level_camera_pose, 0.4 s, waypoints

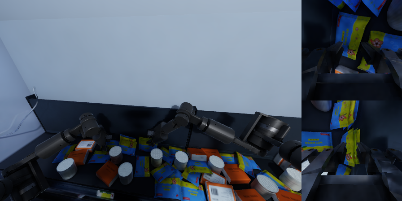R -8 536 499, -41 80 43, 11 -43 90, 25. L -307 614 523, 0 94 35, 17 34 -92, 43. Base. Camera 653, 0 44 90, 100 -1 0
R498634375459580543511457590025 L423654381500594535517534408043 B500500500

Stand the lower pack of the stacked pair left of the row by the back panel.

R498634375459580543511457590026 L423656381500594535517534408044
